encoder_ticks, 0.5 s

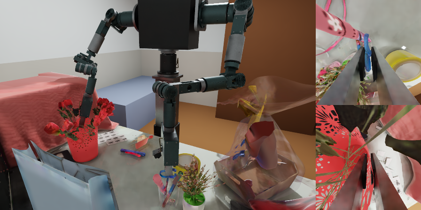R joints -62 73 44 -88 12 90 82, 530 -246 142, 29 -17 -94, -64 -76 -6, 5. L joints -116 -89 127 -70 -14 89 23, 594 294 126, 4 3 -100, -84 -55 -5, 9. Torso joints 308. Base. Head 0 58. Camera 1078 537 569, -81 -48 -34, -51 86 0
1342,2883,2551,1051,2188,3077,2983,5,728,1040,3490,1256,1893,3060,2314,9,308,0,0,2048,2048,2708

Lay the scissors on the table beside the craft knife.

1342,2883,2551,1051,2188,3077,2983,0,699,1051,3479,1143,1870,3193,2299,3,308,0,0,2048,2048,2707
